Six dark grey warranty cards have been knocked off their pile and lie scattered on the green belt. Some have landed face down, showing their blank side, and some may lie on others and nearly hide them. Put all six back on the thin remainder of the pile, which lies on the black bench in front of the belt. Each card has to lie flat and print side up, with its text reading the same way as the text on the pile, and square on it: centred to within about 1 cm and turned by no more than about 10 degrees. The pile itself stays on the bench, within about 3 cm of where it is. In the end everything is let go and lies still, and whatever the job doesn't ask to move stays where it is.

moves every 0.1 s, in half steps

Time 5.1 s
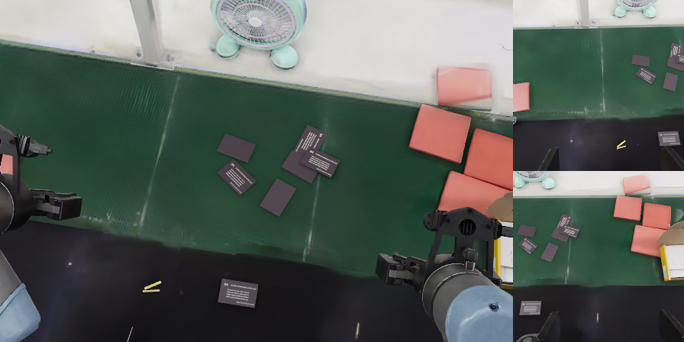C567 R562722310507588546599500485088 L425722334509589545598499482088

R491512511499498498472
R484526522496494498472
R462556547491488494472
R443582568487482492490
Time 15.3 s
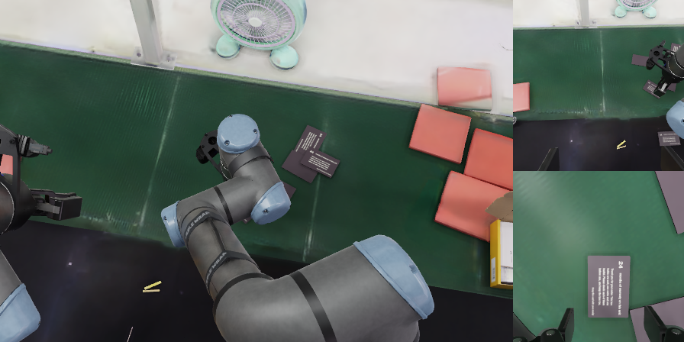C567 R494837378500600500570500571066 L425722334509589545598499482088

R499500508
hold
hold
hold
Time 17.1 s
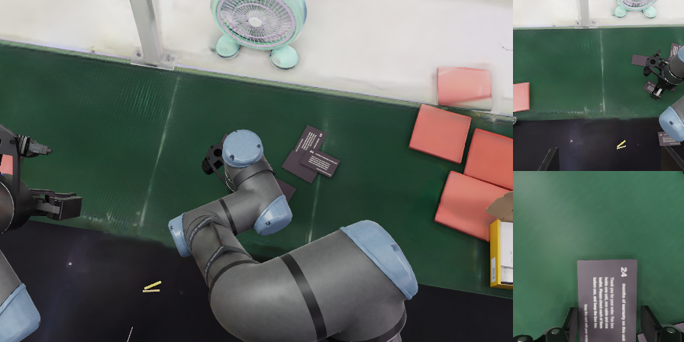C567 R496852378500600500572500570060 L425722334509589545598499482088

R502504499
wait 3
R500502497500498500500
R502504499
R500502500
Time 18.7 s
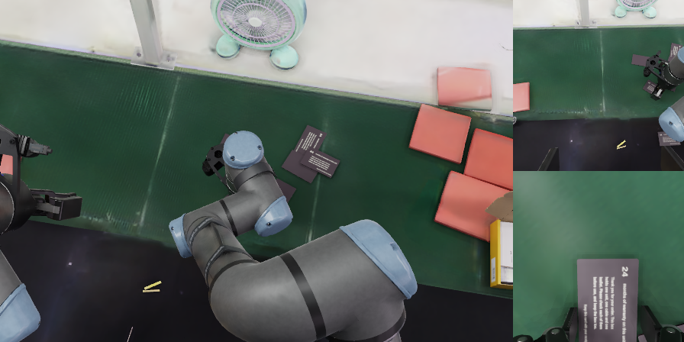C567 R496853377500600500571500571060 L425722334509589545598499482088

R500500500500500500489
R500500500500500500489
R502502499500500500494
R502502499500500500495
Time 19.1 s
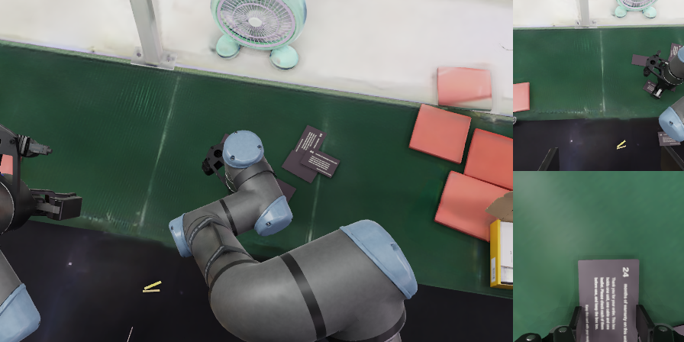C567 R495852378500600500571500570051 L425722334509589545598499482088

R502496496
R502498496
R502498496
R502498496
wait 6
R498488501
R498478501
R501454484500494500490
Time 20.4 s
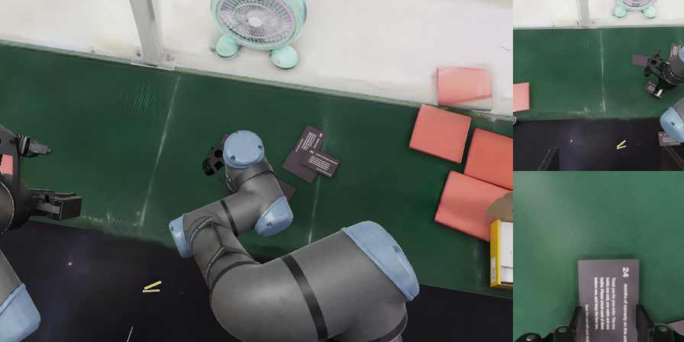C567 R496851377500600500571500570051 L425722334509589545598499482088

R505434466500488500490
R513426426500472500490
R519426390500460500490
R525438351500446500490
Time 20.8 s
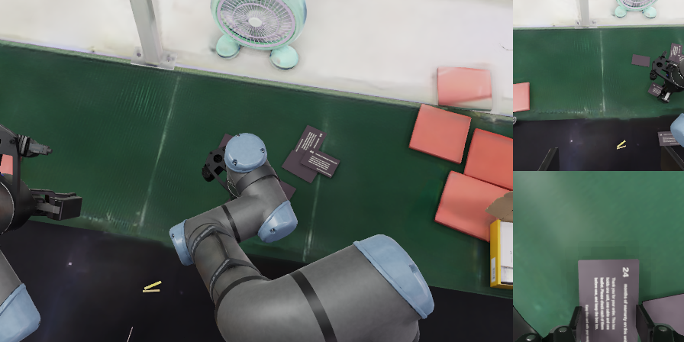C567 R497842370500600500564500577051 L425722334509589545598499482088

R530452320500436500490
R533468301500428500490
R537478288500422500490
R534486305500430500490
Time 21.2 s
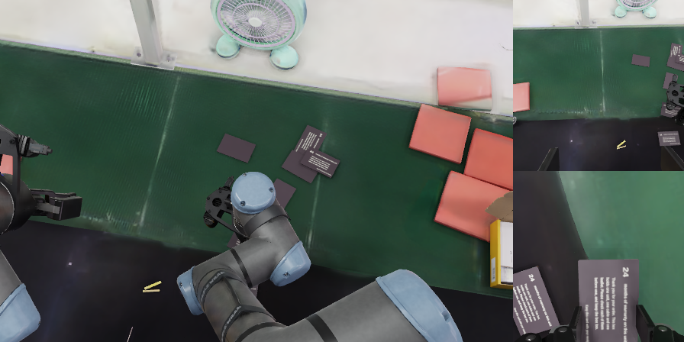C567 R501838347500600500540500592051 L425722334509589545598499482088

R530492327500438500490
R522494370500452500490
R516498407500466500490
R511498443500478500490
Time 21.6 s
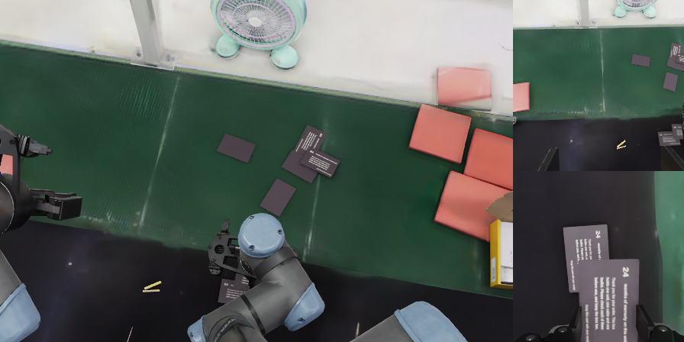C567 R504837330500600500519500598051 L425722334509589545598499482088

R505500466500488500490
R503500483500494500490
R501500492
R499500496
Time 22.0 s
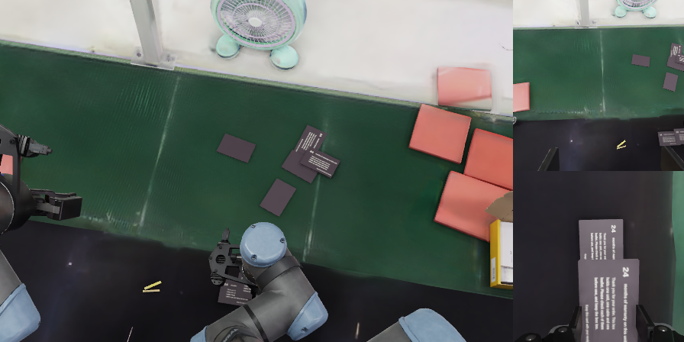C567 R505837327500600500516500599051 L425722334509589545598499482088

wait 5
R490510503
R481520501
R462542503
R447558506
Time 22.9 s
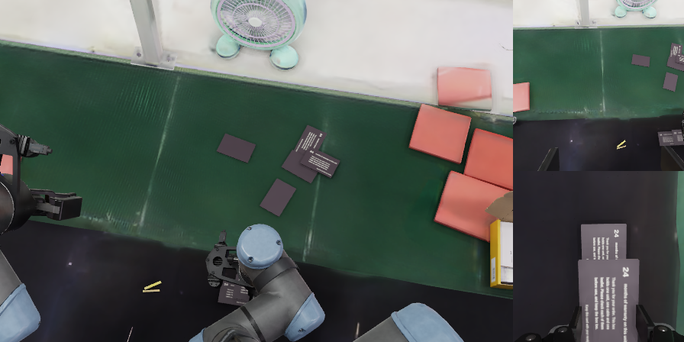C567 R503839326500600500515500599051 L425722334509589545598499482088

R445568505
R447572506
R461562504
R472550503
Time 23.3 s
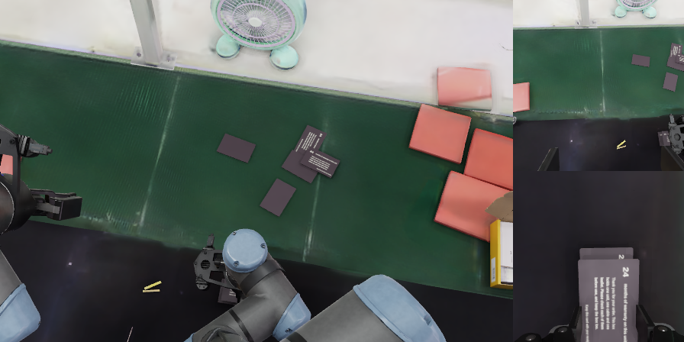C567 R497847327500600500515500599051 L425722334509589545598499482088

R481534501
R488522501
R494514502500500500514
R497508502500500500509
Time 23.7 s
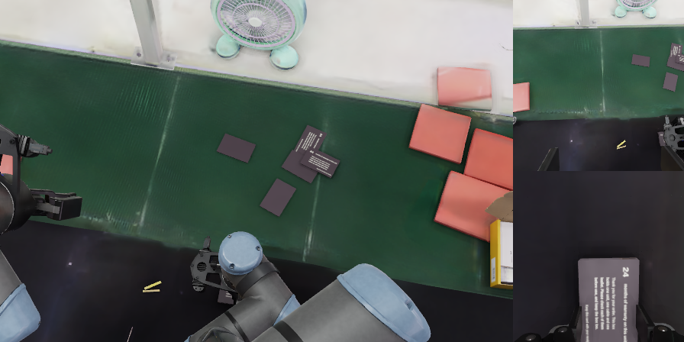C567 R495850327500600500515500599051 L425722334509589545598499482088

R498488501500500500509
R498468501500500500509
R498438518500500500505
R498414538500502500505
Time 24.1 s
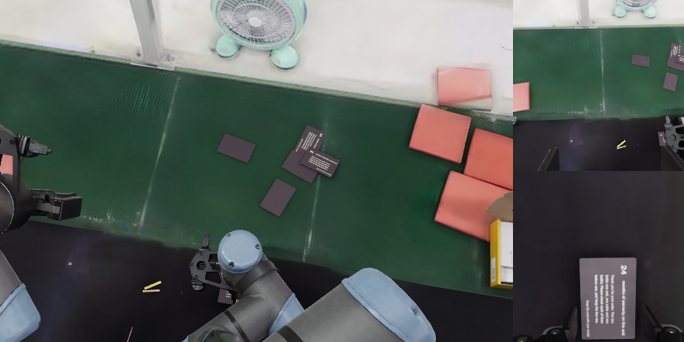C567 R495847327500600500515500599060 L425722334509589545598499482088

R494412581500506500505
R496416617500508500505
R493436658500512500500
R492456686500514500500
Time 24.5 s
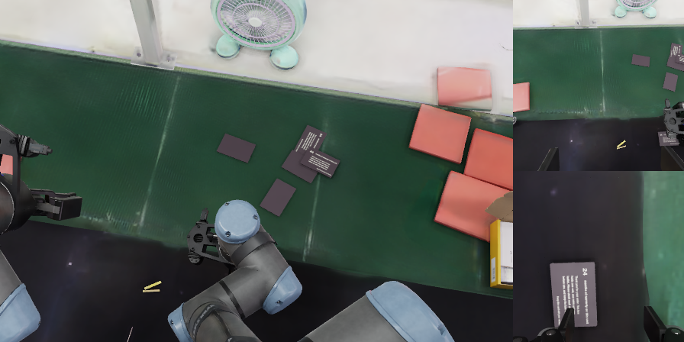C567 R494837340500600500518500598065 L425722334509589545598499482088

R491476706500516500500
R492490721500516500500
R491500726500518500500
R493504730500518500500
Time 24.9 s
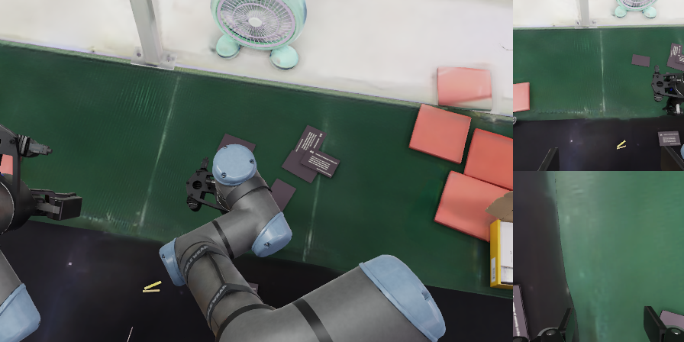C567 R492835365500600500524500597065 L425722334509589545598499482088

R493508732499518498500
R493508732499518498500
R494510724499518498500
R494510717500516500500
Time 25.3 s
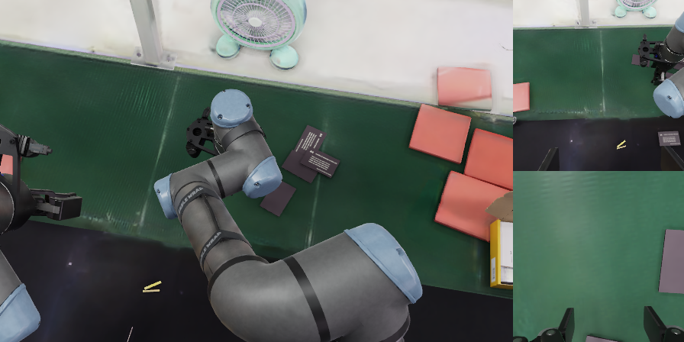C567 R490836393500600500531500595065 L425722334509589545598499482088

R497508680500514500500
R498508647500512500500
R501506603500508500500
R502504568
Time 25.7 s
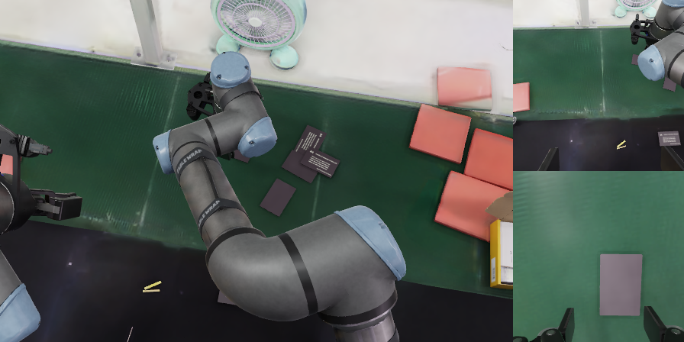C567 R490837411500600500535500594065 L425722334509589545598499482088

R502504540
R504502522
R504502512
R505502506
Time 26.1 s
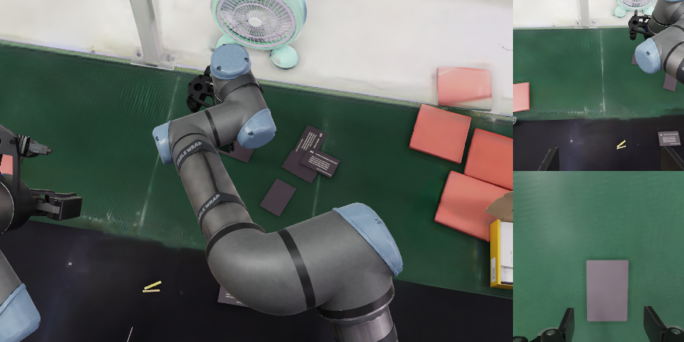C567 R489837416500600500536500593065 L425722334509589545598499482088

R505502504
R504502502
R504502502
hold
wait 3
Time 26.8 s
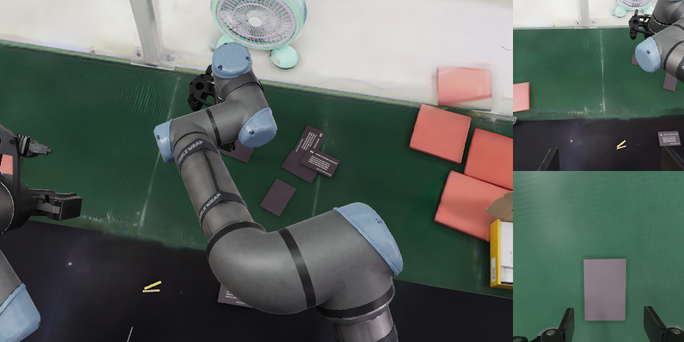C567 R490837416500600500537500593065 L425722334509589545598499482088

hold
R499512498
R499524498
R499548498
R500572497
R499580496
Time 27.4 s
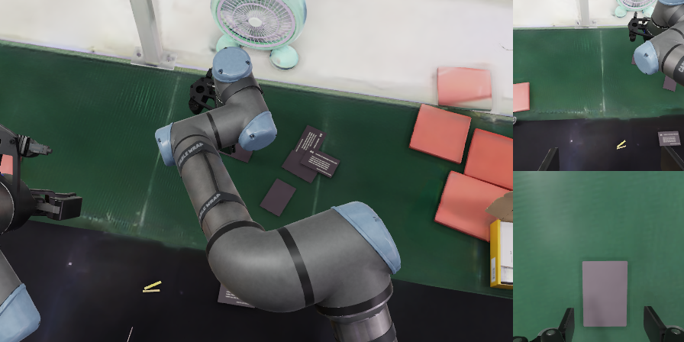C567 R490842416500600500537500593065 L425722334509589545598499482088

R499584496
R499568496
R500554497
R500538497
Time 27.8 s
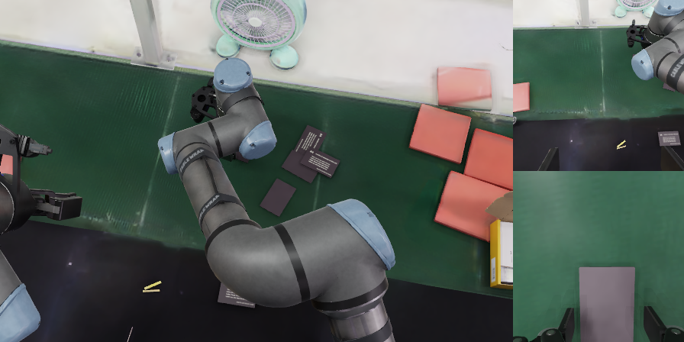C567 R490849416500600500537500593065 L425722334509589545598499482088

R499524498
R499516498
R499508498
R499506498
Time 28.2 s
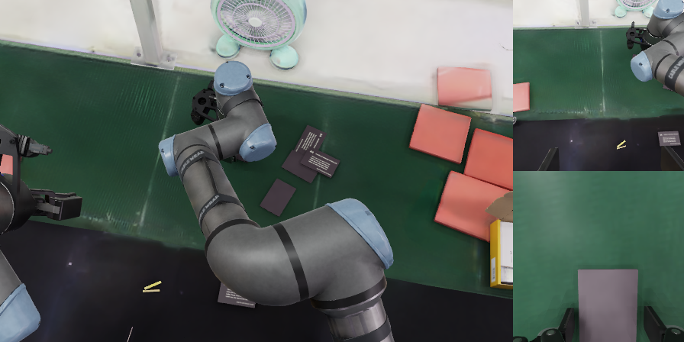C567 R490852416500600500537500593065 L425722334509589545598499482088

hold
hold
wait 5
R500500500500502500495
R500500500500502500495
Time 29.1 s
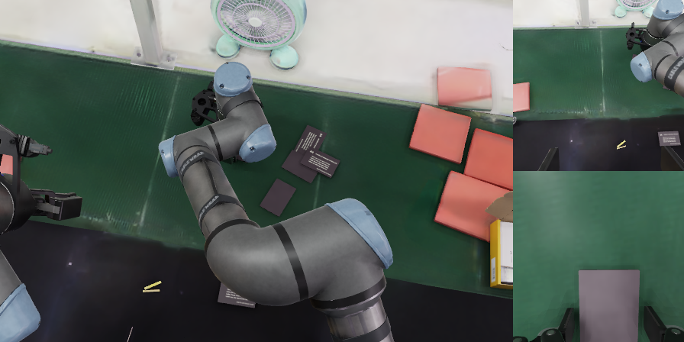C567 R490853416500600500537500593065 L425722334509589545598499482088

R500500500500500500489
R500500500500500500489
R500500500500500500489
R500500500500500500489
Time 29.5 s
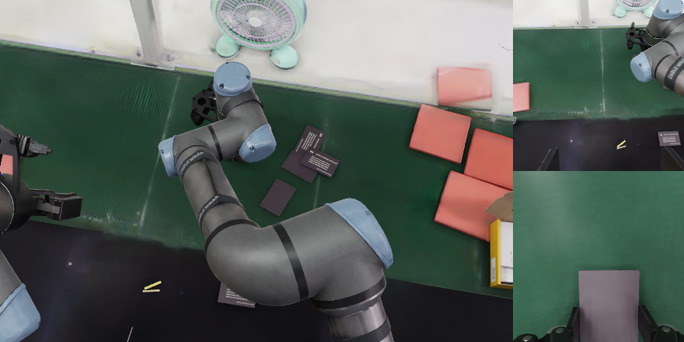C567 R490852416500600500537500593055 L425722334509589545598499482088

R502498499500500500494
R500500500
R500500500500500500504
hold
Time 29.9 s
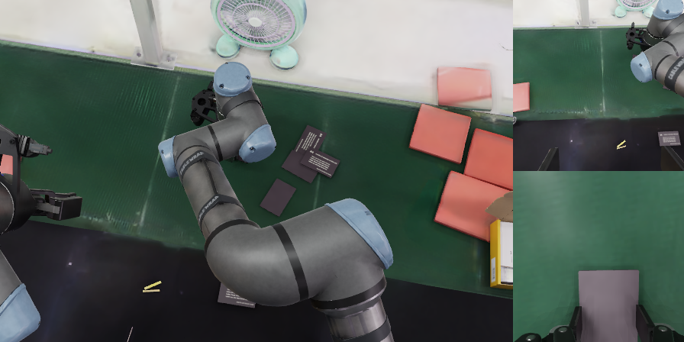C567 R490852415500600500537500593051 L425722334509589545598499482088

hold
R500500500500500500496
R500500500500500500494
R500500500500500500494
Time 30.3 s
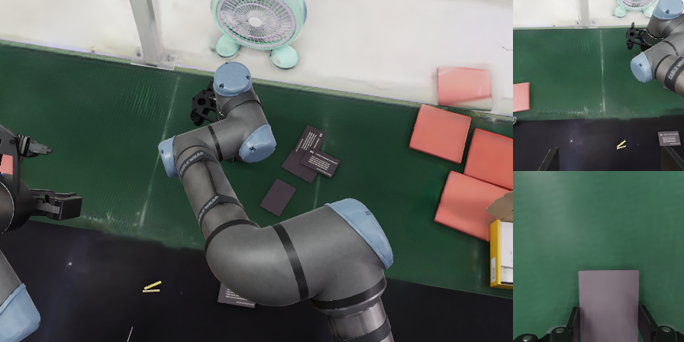C567 R490852415500600500537500593053 L425722334509589545598499482088

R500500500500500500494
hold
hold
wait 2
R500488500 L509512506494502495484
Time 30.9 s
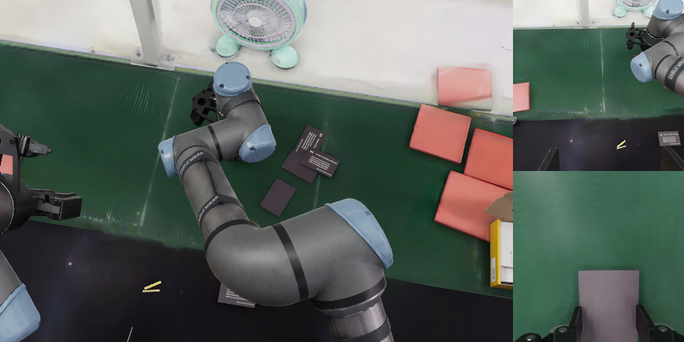C567 R490852415500600500537500593051 L425722334509589545598499482088

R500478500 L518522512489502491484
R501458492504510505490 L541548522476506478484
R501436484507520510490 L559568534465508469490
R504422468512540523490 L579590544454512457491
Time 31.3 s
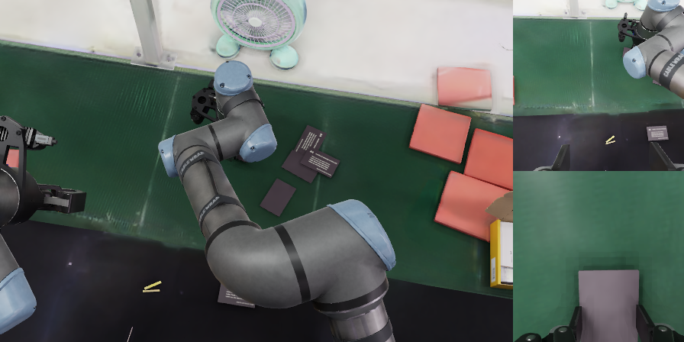C567 R490849414499600501540500592051 L429727336517591537598490481072

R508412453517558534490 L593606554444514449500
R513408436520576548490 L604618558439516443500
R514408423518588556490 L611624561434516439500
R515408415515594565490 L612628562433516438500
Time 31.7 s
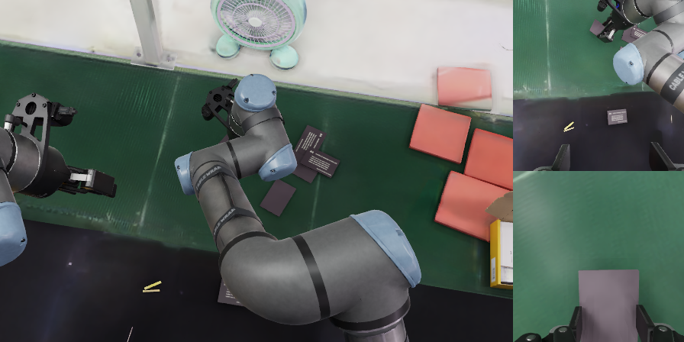C567 R491839408483598511565502576051 L440740343539591513591463480072

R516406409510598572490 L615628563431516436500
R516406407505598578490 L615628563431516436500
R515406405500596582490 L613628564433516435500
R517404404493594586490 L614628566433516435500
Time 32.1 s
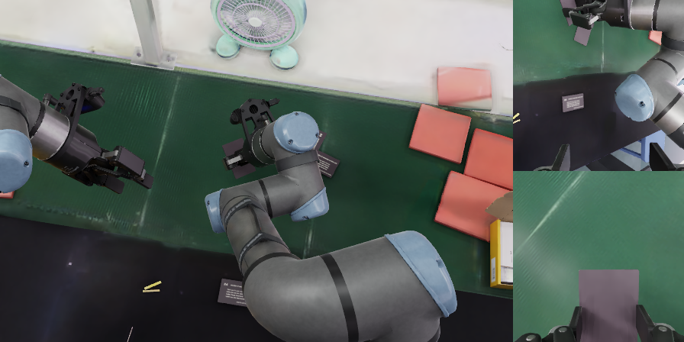C567 R492828397461589526586524545051 L454756351562577485576436489072

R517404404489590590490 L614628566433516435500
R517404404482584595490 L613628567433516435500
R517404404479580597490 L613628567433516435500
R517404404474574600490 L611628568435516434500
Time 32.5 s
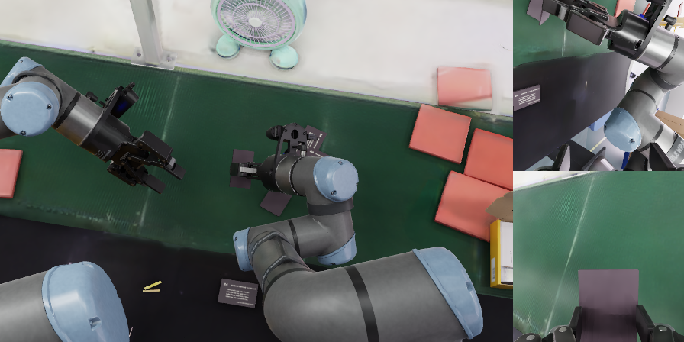C567 R494818386442572539580559510051 L467771359578550462555417505072

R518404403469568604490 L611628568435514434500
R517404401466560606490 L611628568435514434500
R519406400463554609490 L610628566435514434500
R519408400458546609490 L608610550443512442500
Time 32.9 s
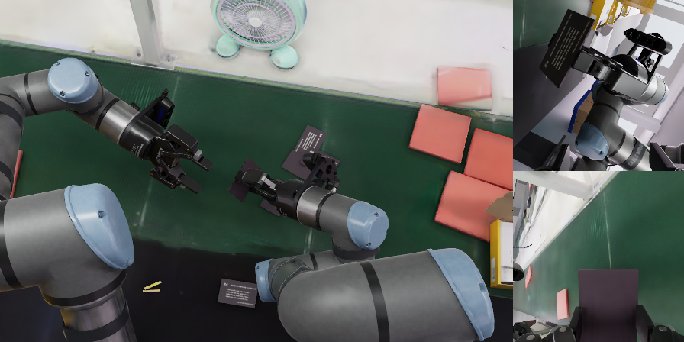C567 R495806375428548549546587483051 L481786367584514447532409526072

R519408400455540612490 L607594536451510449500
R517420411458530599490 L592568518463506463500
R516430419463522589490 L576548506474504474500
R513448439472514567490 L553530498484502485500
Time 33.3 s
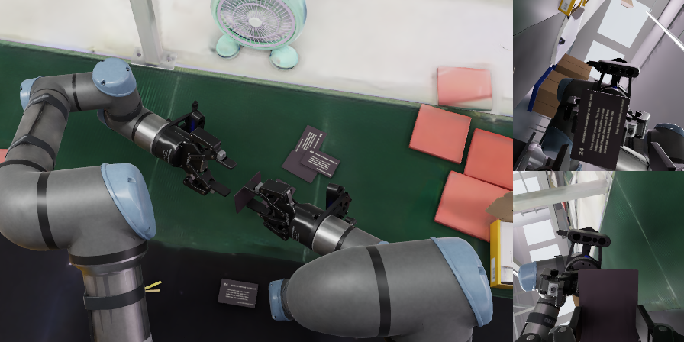C567 R497796364420524555503593463051 L492795370582490444517410541072

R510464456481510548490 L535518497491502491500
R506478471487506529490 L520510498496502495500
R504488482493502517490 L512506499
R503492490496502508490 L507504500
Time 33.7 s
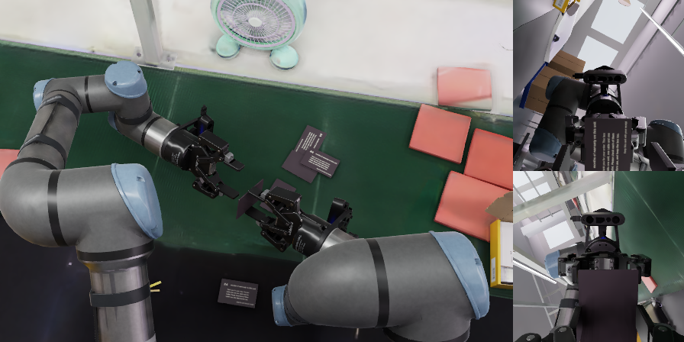C567 R498793360418515556487589457051 L495796370582486444515411543072

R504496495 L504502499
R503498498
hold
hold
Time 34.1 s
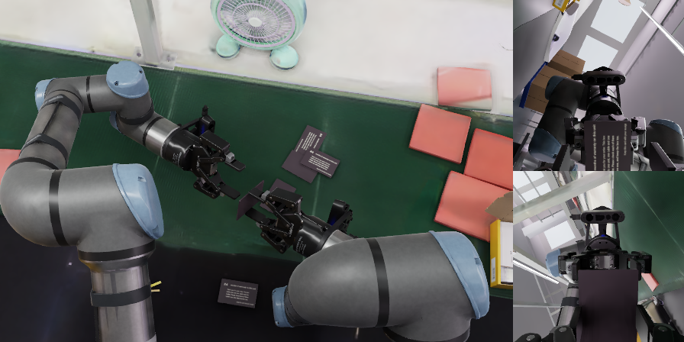C567 R498792360418514556486589457051 L495797370582486444514411543072

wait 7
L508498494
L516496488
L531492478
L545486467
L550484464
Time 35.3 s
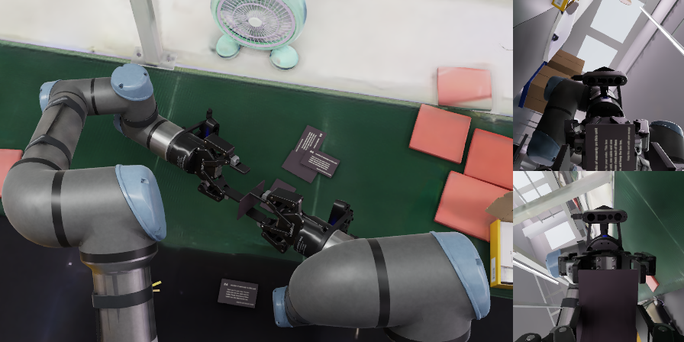C567 R498792360418514556486589457051 L498796367582486444514411543072

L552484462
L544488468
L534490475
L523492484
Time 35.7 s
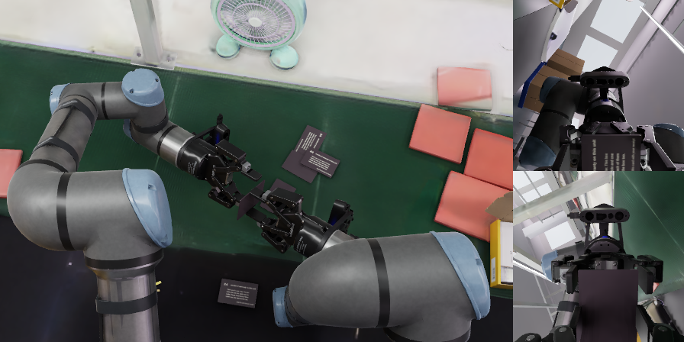C567 R498792360418514556486589457051 L503795364582486444514411543072

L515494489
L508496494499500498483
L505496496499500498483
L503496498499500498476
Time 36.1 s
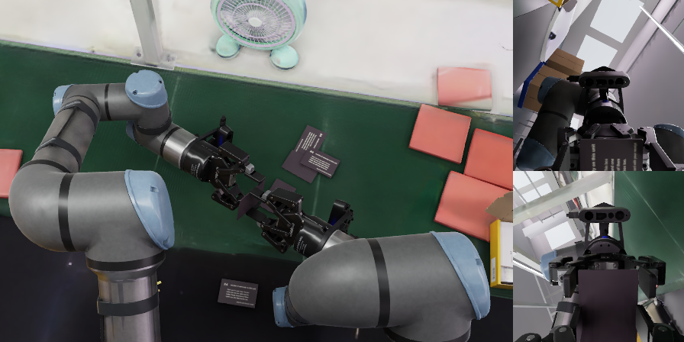C567 R498792360418514556486589457051 L505794363582486444514411543068

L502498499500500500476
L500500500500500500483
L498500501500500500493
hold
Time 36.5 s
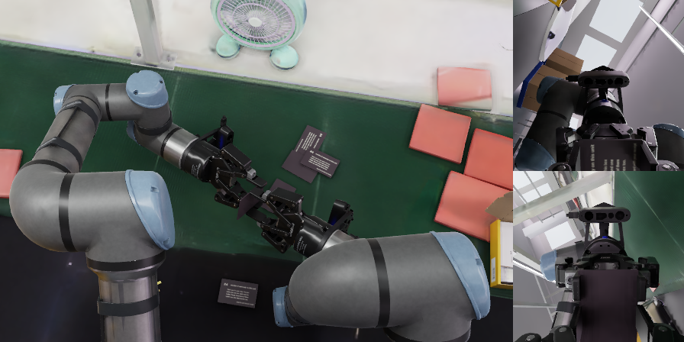C567 R498792360418514556486589457051 L505794362582485444514411543052

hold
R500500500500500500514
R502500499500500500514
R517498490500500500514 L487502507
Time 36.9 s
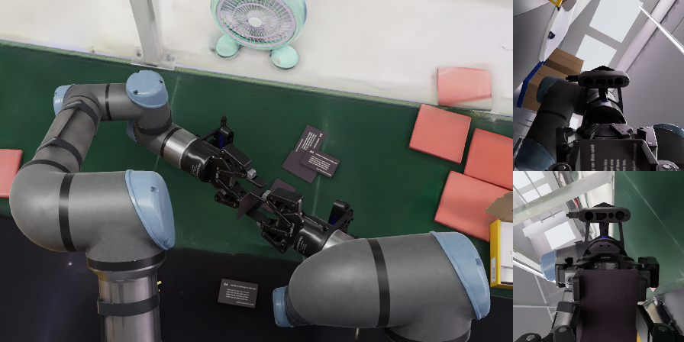C567 R498792360418514556486589457056 L505794362582485444514411543052

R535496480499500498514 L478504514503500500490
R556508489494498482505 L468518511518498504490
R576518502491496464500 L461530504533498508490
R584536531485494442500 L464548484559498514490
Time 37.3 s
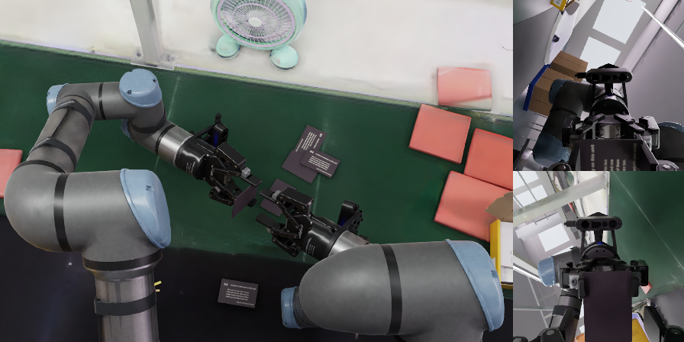C567 R504793359419521555492589455065 L502796364582490444515409538052

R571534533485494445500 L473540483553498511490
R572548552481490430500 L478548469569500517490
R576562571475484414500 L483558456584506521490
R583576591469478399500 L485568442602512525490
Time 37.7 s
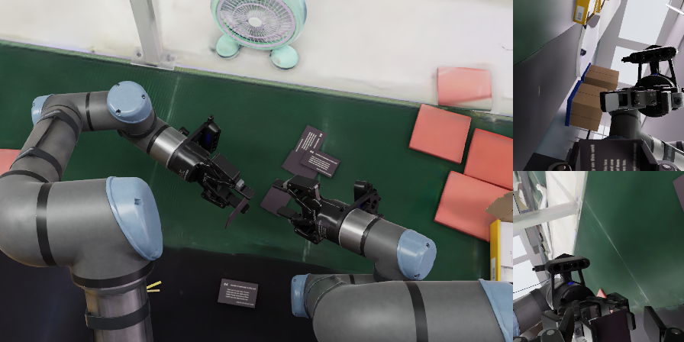C567 R513799366427547550518584448065 L499802360582512443521403510052

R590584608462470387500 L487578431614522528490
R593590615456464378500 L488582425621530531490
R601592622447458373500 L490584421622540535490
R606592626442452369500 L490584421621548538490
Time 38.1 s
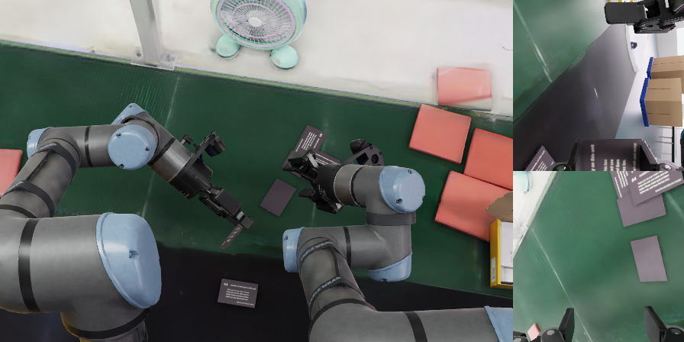C567 R521809377446576537550564442065 L498810352573544448530411467052

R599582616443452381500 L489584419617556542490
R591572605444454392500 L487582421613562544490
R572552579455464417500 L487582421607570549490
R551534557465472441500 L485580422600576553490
